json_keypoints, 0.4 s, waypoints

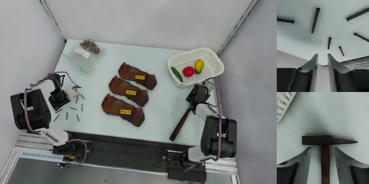R 364 -366 47, 63 -33 -70, -49 -87 -3, 46. L 222 467 36, -6 18 -98, -72 -69 -8, 19. Camera -91 -43 955, 46 3 -89, 10 -99 2
{"right": {"points": [288.5, -326.6, 131.5, 380.5, -337.7, 48.4, 348.1, -395.3, 46.5]}, "left": {"points": [229.7, 446.2, 153.7, 208.2, 453.9, 34.3, 236.4, 480.8, 37.4]}}

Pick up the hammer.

{"right": {"points": [286.2, -326.2, 120.7, 373.5, -335.5, 32.4, 341.4, -393.7, 31.8]}, "left": {"points": [229.4, 446.0, 153.8, 208.3, 454.1, 34.4, 235.9, 480.5, 37.5]}}
